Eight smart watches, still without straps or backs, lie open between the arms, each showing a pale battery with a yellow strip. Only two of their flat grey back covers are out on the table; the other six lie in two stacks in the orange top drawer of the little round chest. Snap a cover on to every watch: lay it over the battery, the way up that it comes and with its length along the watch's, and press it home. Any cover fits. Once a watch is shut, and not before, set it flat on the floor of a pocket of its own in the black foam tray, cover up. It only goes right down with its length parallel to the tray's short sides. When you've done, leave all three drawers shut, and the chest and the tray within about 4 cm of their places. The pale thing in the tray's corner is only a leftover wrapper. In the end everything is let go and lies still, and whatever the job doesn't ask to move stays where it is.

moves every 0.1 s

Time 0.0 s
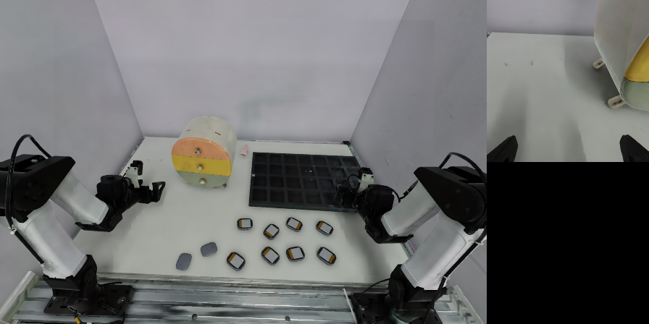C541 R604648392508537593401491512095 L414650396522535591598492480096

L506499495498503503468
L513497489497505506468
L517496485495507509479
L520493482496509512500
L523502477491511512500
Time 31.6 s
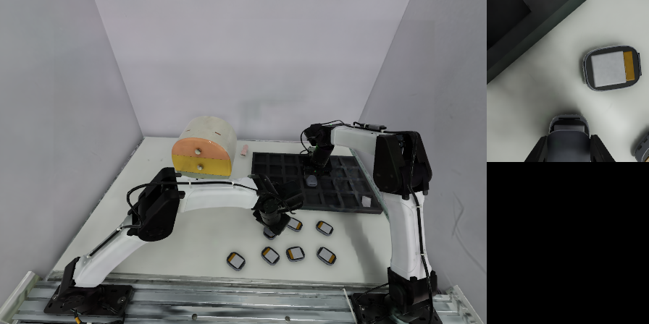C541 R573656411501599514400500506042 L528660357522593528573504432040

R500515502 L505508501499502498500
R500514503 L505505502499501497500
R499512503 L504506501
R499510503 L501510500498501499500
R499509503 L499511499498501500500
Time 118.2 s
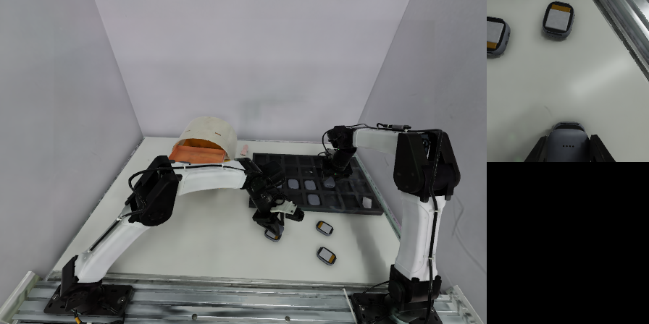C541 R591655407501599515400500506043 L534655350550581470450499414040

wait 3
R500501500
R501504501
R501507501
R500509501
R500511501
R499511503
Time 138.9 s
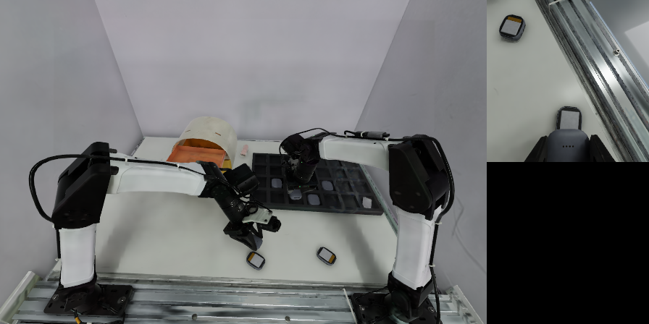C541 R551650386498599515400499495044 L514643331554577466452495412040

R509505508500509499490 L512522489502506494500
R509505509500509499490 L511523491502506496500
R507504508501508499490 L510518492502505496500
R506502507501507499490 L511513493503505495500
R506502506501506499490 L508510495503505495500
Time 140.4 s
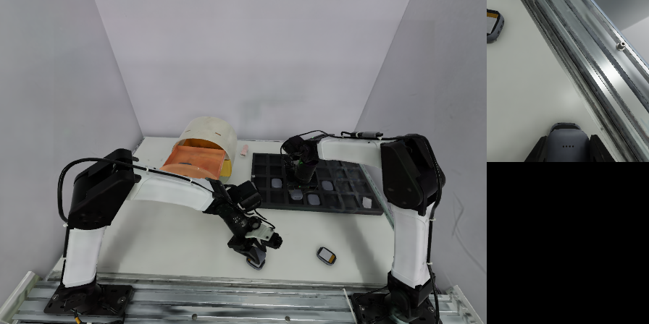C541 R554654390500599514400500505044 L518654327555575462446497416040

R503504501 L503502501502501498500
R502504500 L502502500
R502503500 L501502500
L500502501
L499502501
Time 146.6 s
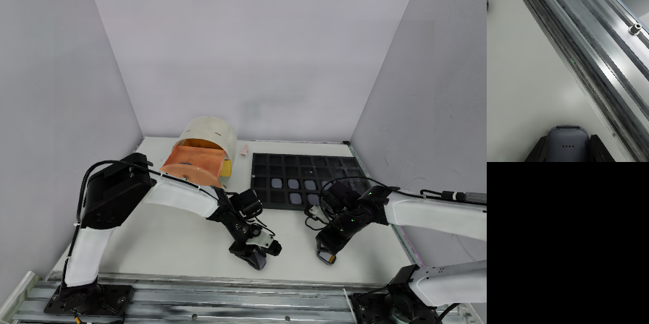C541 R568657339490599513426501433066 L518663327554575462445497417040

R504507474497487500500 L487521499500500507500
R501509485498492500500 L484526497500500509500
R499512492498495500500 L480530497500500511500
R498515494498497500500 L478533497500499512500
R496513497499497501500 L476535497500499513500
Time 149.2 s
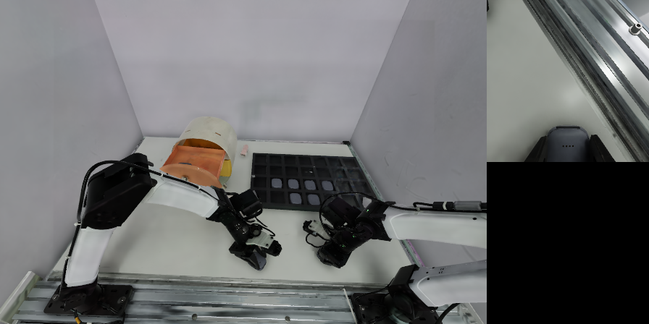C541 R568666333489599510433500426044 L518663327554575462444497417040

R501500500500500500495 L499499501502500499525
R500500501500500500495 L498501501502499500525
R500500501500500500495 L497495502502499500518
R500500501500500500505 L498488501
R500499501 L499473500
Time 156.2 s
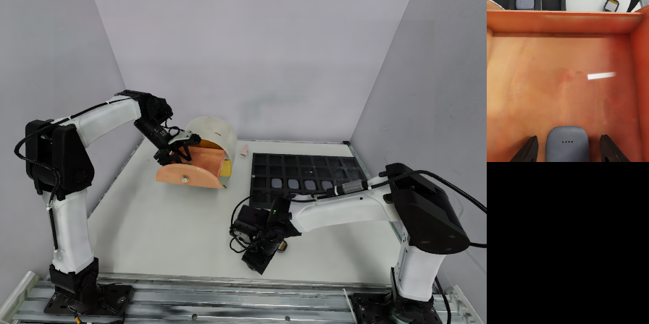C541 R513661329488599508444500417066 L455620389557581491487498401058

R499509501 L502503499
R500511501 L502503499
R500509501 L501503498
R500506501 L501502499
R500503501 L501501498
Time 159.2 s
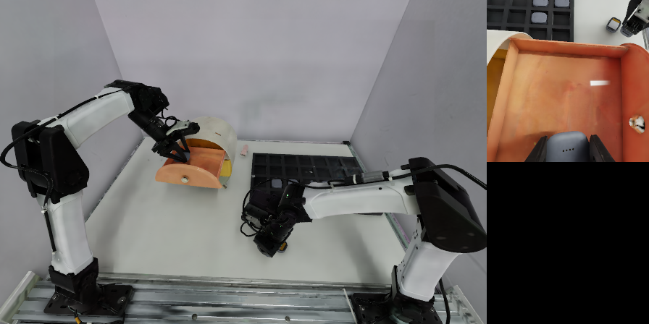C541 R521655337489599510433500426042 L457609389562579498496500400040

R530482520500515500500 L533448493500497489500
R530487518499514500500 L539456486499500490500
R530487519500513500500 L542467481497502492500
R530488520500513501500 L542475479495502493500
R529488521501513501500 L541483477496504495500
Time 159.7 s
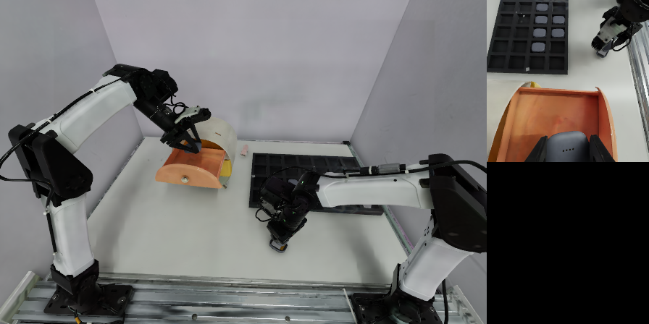C541 R532653344492599511422500437042 L470596382566575497494501400040

R529490520501512501500 L540490475497505496500
R528491520501512501500 L538498474497507497500
R528492520501511502500 L537504473499508499500
R527492521501511502500 L534509473500508500500
R526492521501510502500 L532512474501508500500
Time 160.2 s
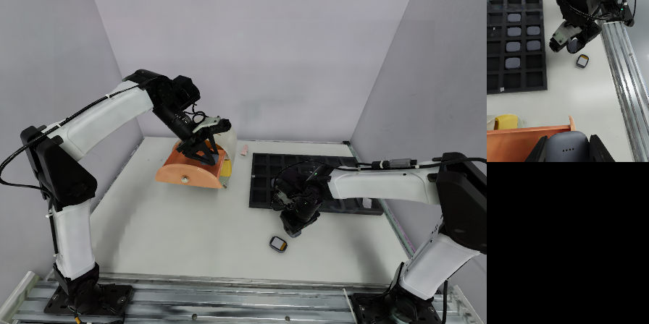C541 R543654352495599511414501450042 L484599369564576484481496402040

R524491522502510503500 L531513476503508500500
R524491522502509503500 L531513478505508500500
R524491522502509503500 L531514480506508500500
R523490523503509503500 L533517483505508499500
R522490523503509503500 L534520486505507498500
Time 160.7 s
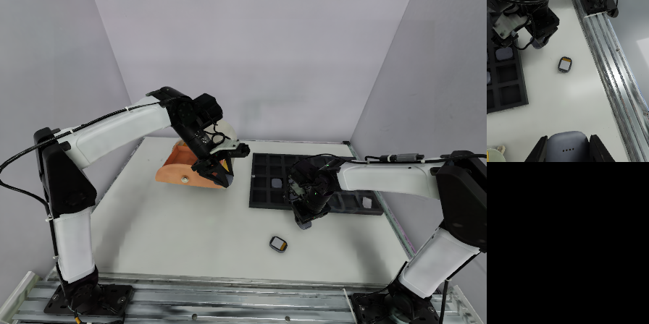C541 R554654360497599511407502462042 L494606356558578476468495405040

R522490522503508503500 L535522488504506498500
R523489523503509503500 L538527492504506498500
R523489524503509503500 L541530495503505497500
R523488524503509503500 L542536498502505497500
R522487525503509503500 L542540500500504498500
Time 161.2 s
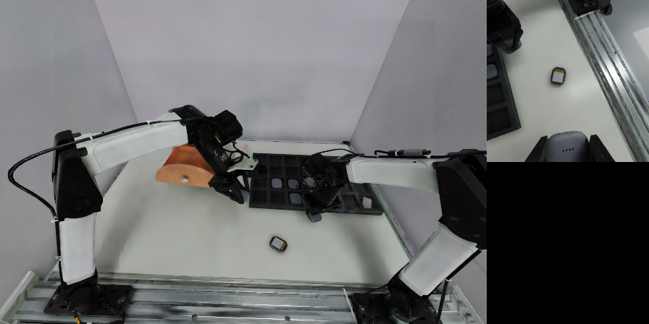C541 R565654367499599512403502475042 L506615349555579472458497409040

R521487526503509503500 L543539500500504497500
R520486527503509504500 L543537500500503496500
R520487528502509503500 L543536499501504495500
R521489526501508503500 L543535497501504495500
R521490525501508502500 L543537496500504495500
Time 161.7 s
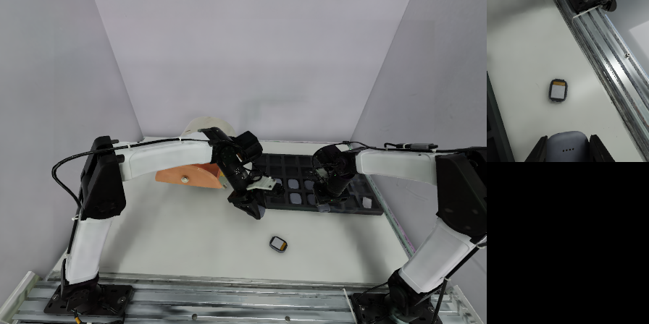C541 R575652376500599515401501488042 L518629346554578468452497412040

R522491523500508502500 L543538494500505495500
R523491522500509502500 L543536494500505495500
R523491523500509502500 L543531494500505494500
R515492516500506502500 L536516499501503493500
R513494514500505502500 L533513499501503493500
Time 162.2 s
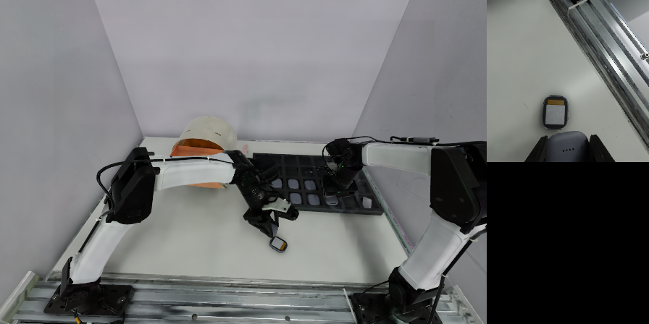C541 R584652383501599515400501499042 L527644342550579464446495416040

R510496512500504502500 L529512500501502493500
R512496513500504502500 L530514499501502493500
R511496514501504502500 L526517499500502494500
R509495513501503503500 L525515498500502495500
R506494512501503503500 L524510499500502494500
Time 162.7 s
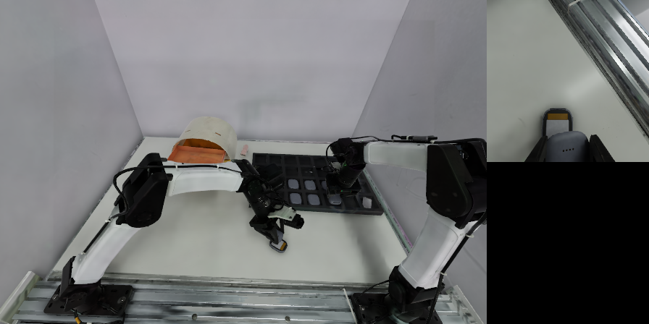C541 R589653385502599513400502505042 L532651340550578463444496417040

R504494512502502503500 L522505501500502494500
R502496511502501502500 L518505502500501494500
R499498509502501502500 L516506502500500494500
R499501509502500502500 L514507502499500495500
R499502509503500503500 L512510501499500496500
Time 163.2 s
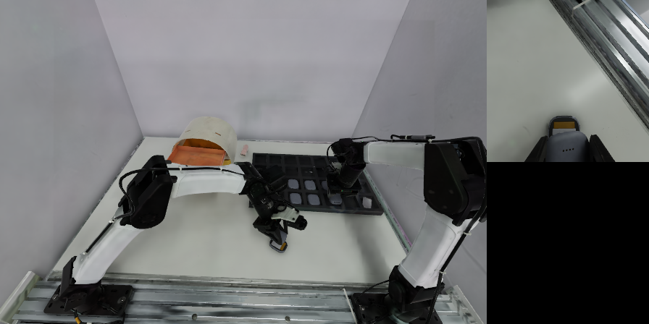C541 R590655386502599513400502506042 L535652340552577463443499418040

R499501508503501503500 L510512500498501497500
R499500506502501502500 L509511499498501497500
R499499505 L508510499498500498500
R499498504 L508508499498500497500
R499498504 L508507499498500497500
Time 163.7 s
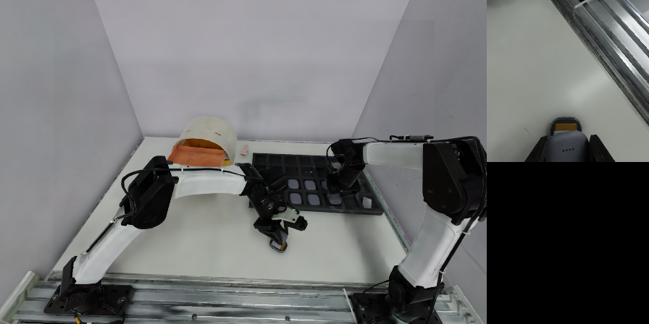C541 R590655387502599514400501506042 L536653341552577463443499418040

R499497504 L507507498498501498500
R499497504 L506507498
R500497504 L504505498
R500497504 L504500499
R500497504 L504494500
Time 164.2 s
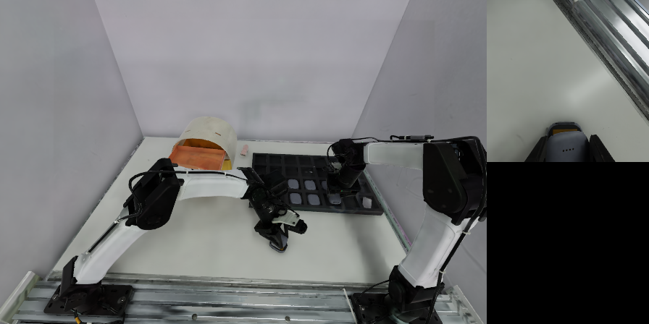C541 R590655387501599514400500506042 L536657340551576461443497418040

R499497504 L504492501
R499498503 L503492501
R499499502 L503493502
L502494501
L501496501
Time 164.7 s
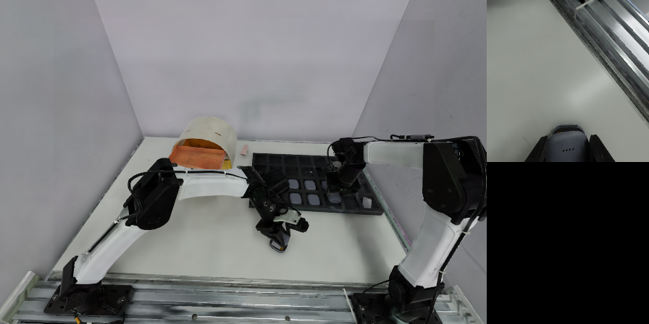C541 R590655388501599515400500506042 L538655340553576462442499418040

hold
hold
hold
hold
hold
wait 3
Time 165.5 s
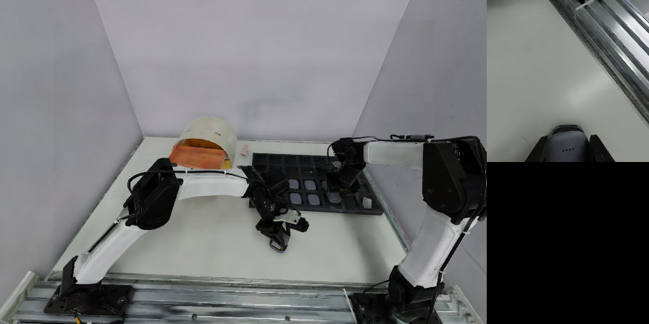C541 R590655388501599515400500507042 L538655340553576461442498418040

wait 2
R501503499 L501506500500503499500
R501507499 L502511499500506499500
R501510499 L502516499500506499500
R501513497 L500523498500505500500
R501515495 L496526498499504502500
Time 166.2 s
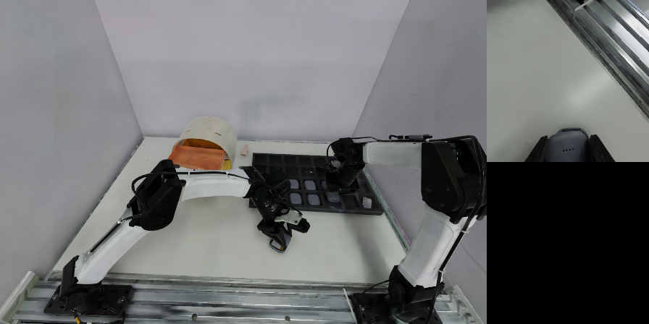C541 R589656389500599517400499507042 L539656340553575460440500420040

R501516493 L497524498499503501500
R501515494 L496525498499502502500
R501514494 L495526498
R502512494 L491531499499501505500
R501510493 L487536498499501507500
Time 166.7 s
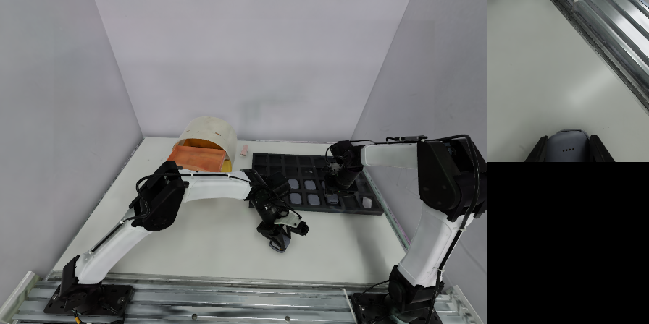C541 R589659390500599517400499507042 L539660340551576460440499420040

R501509493 L485537498499501508500
R502509492 L484536498500501509500
R502509493 L483536499500500509500
R502509493 L482539498500500510500
R501509493 L481540499500500510500
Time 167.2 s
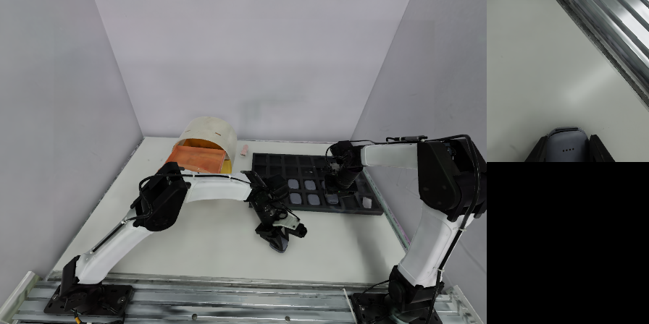C541 R589659390500599517400499507042 L537662340549577459440496420040

R501509493 L482541499500500510500
R501509493 L482540499501500510500
R501508493 L480542499501500511500
R502509493 L480542499501500511500
R502509493 L480542499501500511500
R501509493 L480542499501500511500
R501509493 L480541499501500511500
R501509493 L480540498500500511500
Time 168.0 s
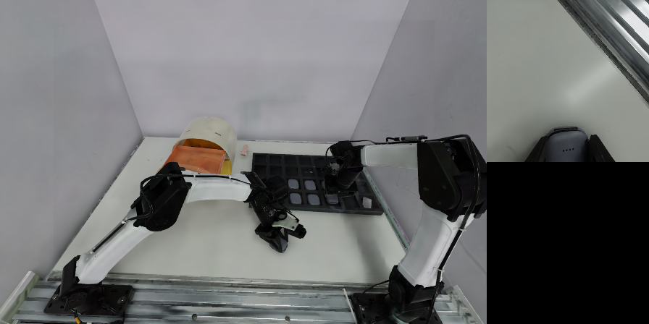C541 R589659390500599517400499507042 L537663340549577458439496421040

R502508493 L481540498500500511500
R502508493 L481540498500499511500
R501508493 L481540498500499511500
R501508493 L481540498500499511500
R501509493 L481540498500499512500
R502508493 L481540498500499512500
R502509493 L480540498500499512500
R501500492 L488527499501500507500
R500492491 L496515499501500502500
R500492491 L497508500501500501500
R501492491 L499501500503500499500
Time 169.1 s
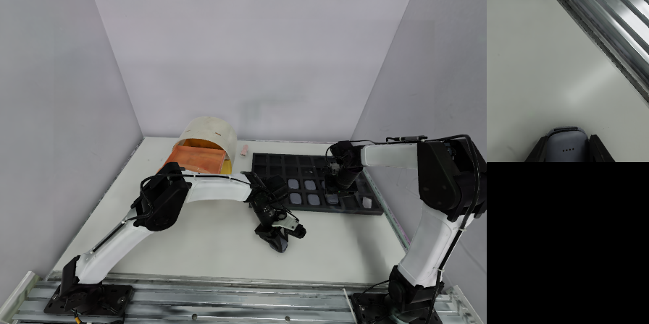C541 R589659390500599517400499507042 L537663340549576458439496421040

R502493491 L499501501503500499514
R502495491 L499501501503500499511
R502495491 L499498501503500500508
R502495491 L499494502
R502495491 L499487503502498499500
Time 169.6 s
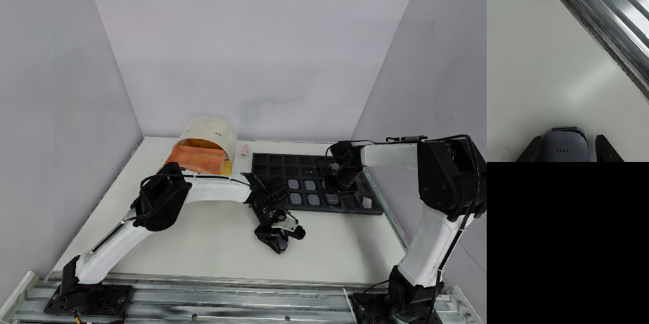C541 R589659390500599517400499507042 L536664340549577459439497421051

R501495491 L498483504502497498500
R501495492 L498481505501496498500
R501495494 L498478506501496498500
R501496498 L499475508502494497494
R501498500 L498475509502493496494
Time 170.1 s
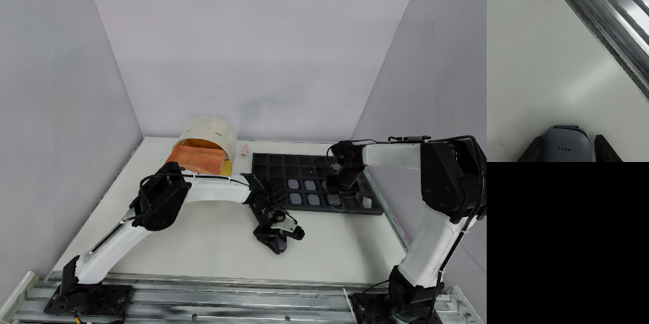C541 R590657387501599514400500507042 L535664340548578460441495419047

L498479508502493496467
L501482508502495496470
L503483509502496495473
L504483509503497495474
R500500502 L504483509503497495474
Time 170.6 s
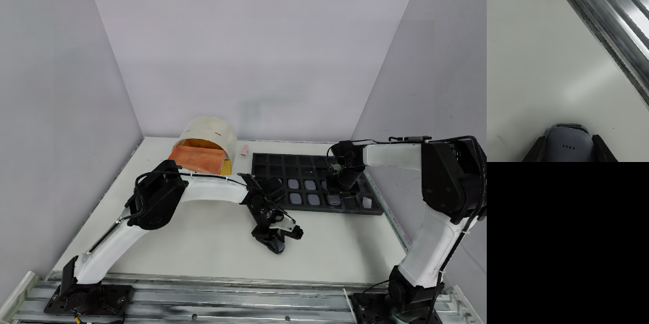C541 R590657387501599514400500507042 L534664339549578461444494418043

R500500502 L504483509503498495490
R499500503 L504483509503498495490
R500500503 L504483509503498495490
R500500502 L504483508503498495490
R500500502 L503484507502498496490
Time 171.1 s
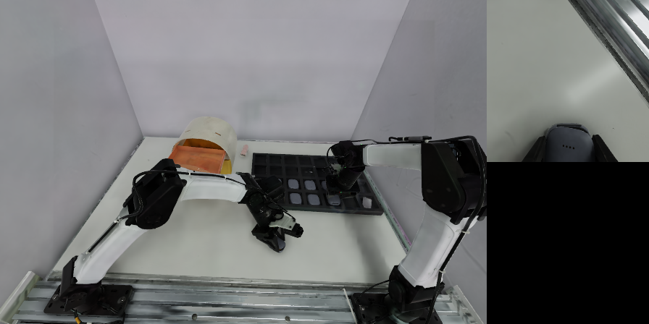C541 R590657387501599515400500507042 L535662341552577463445497417043

L502488504501499497490
L501495501
L499502499
L498505498
L498505498
L499505498
L498505498
L498505498
L499504498
L499504498
L499504498
L499504498
L499504498
L499504498
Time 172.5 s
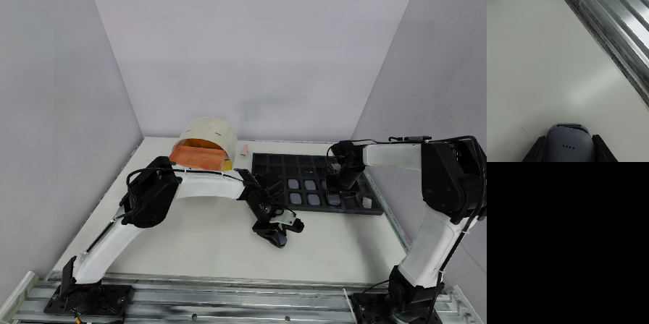C541 R590657387501599515400500507042 L535659342554576465445500416043

L499504499
L500503499
L500503499
R500502501 L500506499
R499504501500499500500 L500508500
R499506501 L501510500
R499508501 L501511500
R500510500 L501510500
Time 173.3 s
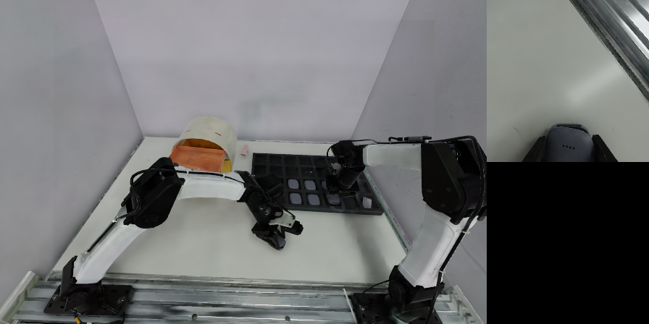C541 R590657388501599516400500507042 L535661342553577464445498416043

R500512498 L502509501
R501512498 L503506501
R500512498 L504503502
R500511498 L503502501501500498524
R500510498 L503501501501500498524
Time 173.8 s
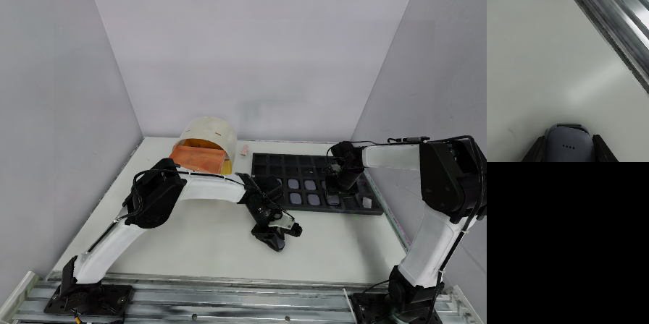C541 R590658388501599517400499507042 L534664341552577464445497416044

R500509497 L503500501501500498522
R500509497 L503499501
R500509497 L502493501
R501509497 L502488501
R501507497 L501487500
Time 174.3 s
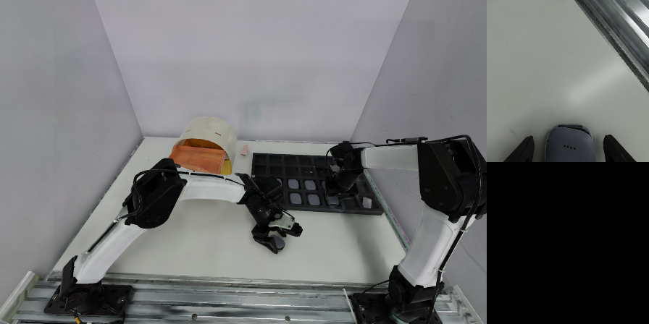C541 R590660388501599516400499507042 L535664342553577464445498416066

R500504498 L500484501
L500481502
L500478502
L500475504
L501473505
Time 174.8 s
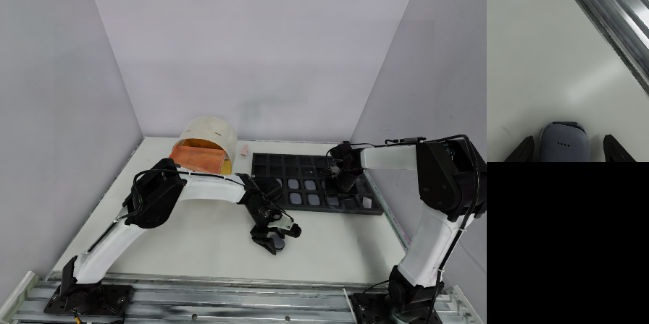C541 R590661387501599515400500507042 L533664341551578463445496416066

L501471506501500496500
L501470507502500496500
L503470507502500495500
L504470506503500495500
L505470505503501494500
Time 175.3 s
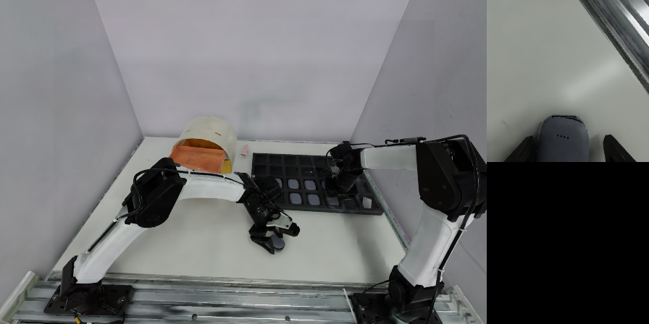C541 R590661387501599515400500506042 L532665342550578462446494416066

L505470505503501494500
L505470505503501494500
L505472504503501495500
L505478504502501496500
L503489502
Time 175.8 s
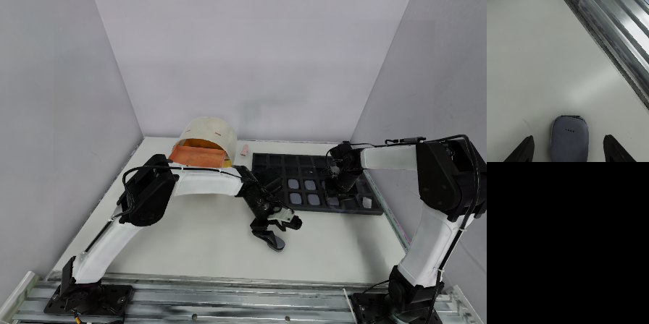C541 R590661387501599515400500506042 L534656343554576464446499416066

hold
L497508499
L498508499
L498507499
L499507499
L499507499
L499507499
L499507499
L499507499
L499507499
L499506499
L499506499
L499506499
L499506499
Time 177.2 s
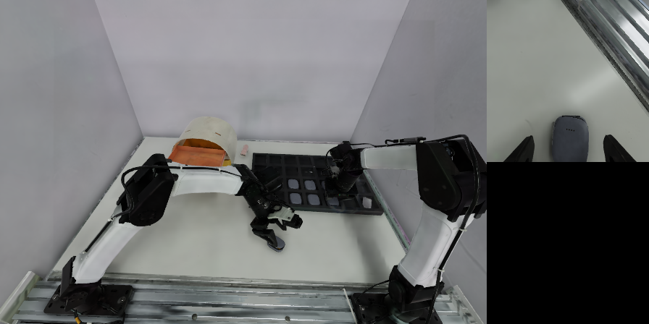C541 R590661387501599515400500506042 L534655343554576464445499416066

L499505499
L499503500
hold
hold
hold
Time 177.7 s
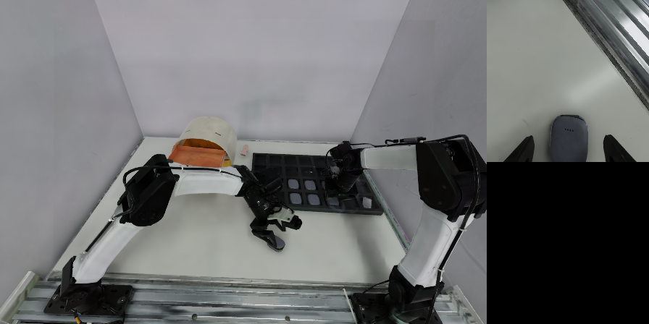C541 R590661387501599515400500506042 L533656343553576464445498416066

R500500500500500501514 L499501501500502500460
R500500500500500501506 L498501501500504500460
L498502501500504499468
R499499500500500500495 L499501501500503499492
R499495500 L501498502501502498495
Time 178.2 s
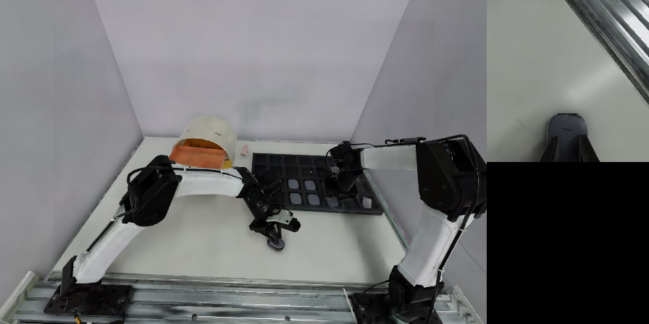C541 R590661387500599515400499506048 L533659343552577462443498418021

R499491500 L502499501
R500480500 L502502501
R501470501 L502505501
R495464497502496500500 L501507501
R488462492503491501500 L500507501
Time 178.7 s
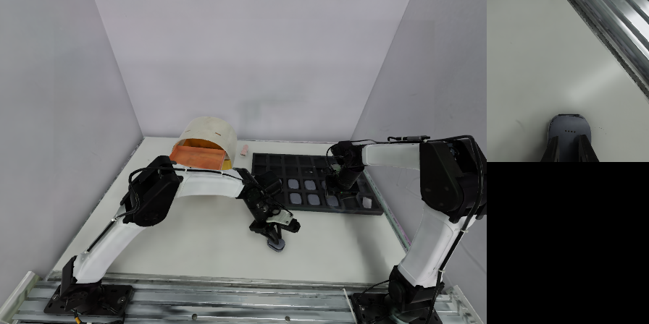C541 R589657387501599514400500506048 L533660343552577462443498418020

R482470482502486501519 L499509501500501500500
R476478477501483500519 L497512501
R474486473499481500513 L495515500500497503500
R475491471498481499500 L494517501500493504500
R477491472499481500500 L493516501500490505500
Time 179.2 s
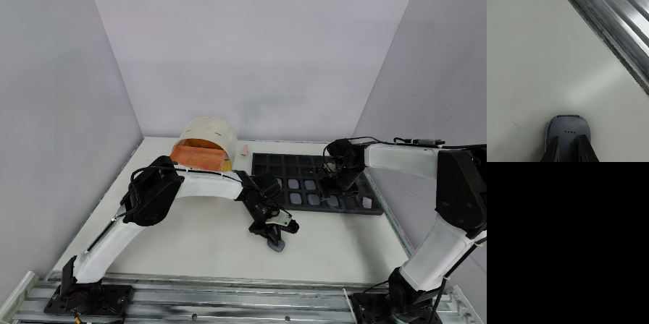C541 R581651379498599515401500486066 L533662343554575462444498417020

R477490473499482500500 L491518501501487507500
R478489474500483500500 L488523501502488510500
R480489478500484500500 L485526501502490512500
R484491480500486500500 L483529502502493514500
R490493486499491500500 L482529502503494514500
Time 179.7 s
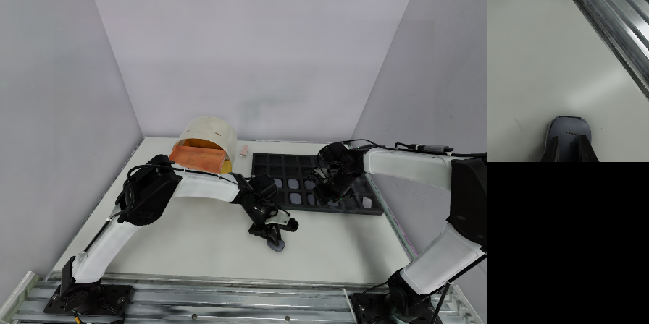C541 R573648372495599514406500467066 L533662343558573464450497414020

R492496488499492500500 L480532501503495515500
R492498489500493500500 L479533501503495516500
R492499488500493500500 L478535501503495516500
R491498489500493501500 L477536501503495517500
R491497492501494501500 L476538501503494517500
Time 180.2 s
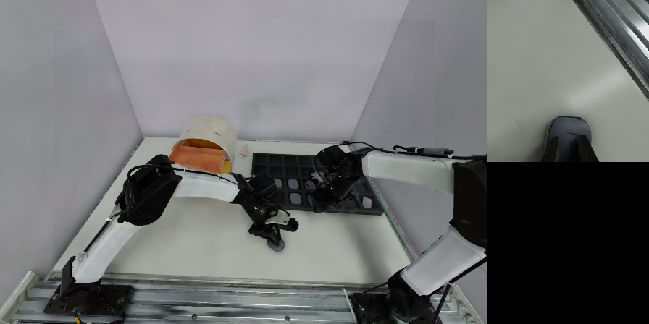C541 R571649368495599512408500461066 L533662343558573464450497413020

R491497493501494501500 L476539501503494518500
R492496494502495501500 L475540501503494518500
R494495497502497501500 L475540501503495518500
R496494499502498502500 L475540501503495518500
R496494501502498502500 L475540501503495518500
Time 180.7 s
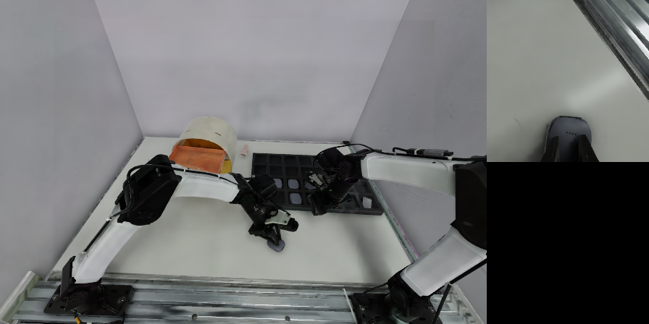C541 R570650366495599511410500457066 L533662343558573464450497413020

R496494501502498502500 L475540501503495518500
R496494501502499501500 L475540501503495518500
R497495501 L475540501503495518500
R497496501 L475540501503495518500
R498498501 L475540500503495518500
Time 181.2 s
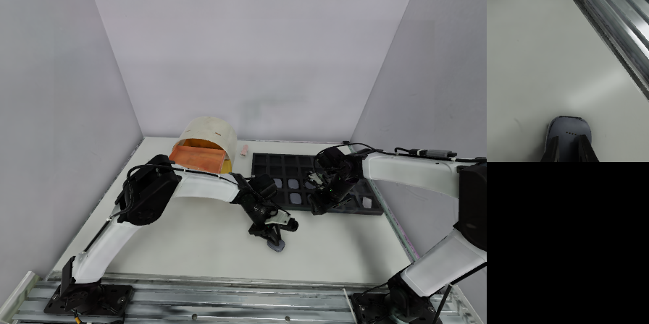C541 R569649366494599512410500456066 L533662343558573464450497413020

R499499501 L475540501503495518500
L475540501503495518500
L475540500503495518500
L475540501503495518500
L475540500503495518500
L475540501503495518500
L475540501503495518500
L475540500503495518500
L475540501503495518500
L475540501503495518500
L475540500503495518500
L475540500503495518500
L475540501503495518500
L482530502503495514500
L488520503504496510500
L491515504504496508500
L494510504504496507500
L494510504504493507500
L494510504504490507500
L494510504504488507500
L494510504504486507500
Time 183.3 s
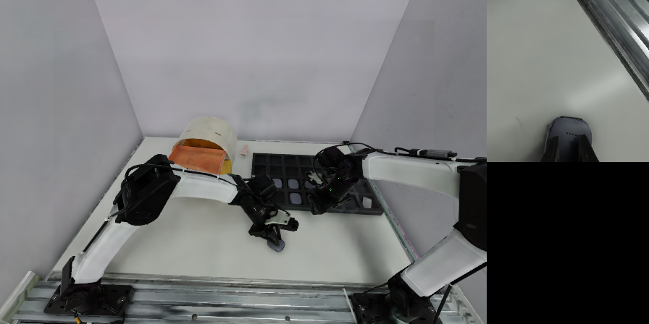C541 R569649366493599512410499456066 L533662343559573466453497412020

L493510504504486507500
L493510504504487507500
L493510504504489508500
L492510504503492508500
L492510504503493508500
